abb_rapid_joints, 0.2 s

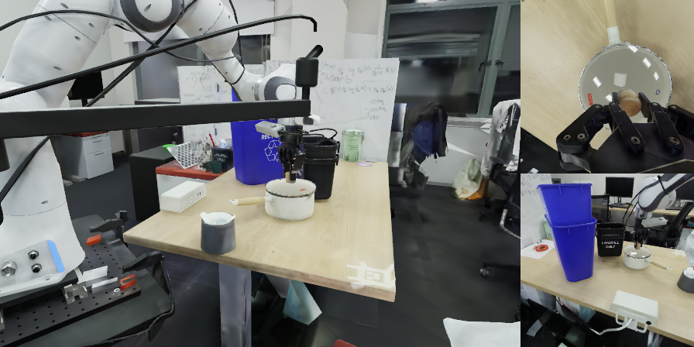R joints -15 36 10 -95 -8 130 12, 680 -74 128, 0 0 -100, 25 97 0, 37. Camera -32 -777 434, 61 74 -29, 77 -64 1
MoveAbsJ [-15.1,35.9,10.4,-95.1,-8.1,130.1,11.9], vmax, fine, tool0;
g_MoveTo 36.5;

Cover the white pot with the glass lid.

MoveAbsJ [-15.2,35.0,10.4,-95.8,-8.0,129.7,11.9], vmax, fine, tool0;
g_MoveTo 0.0;
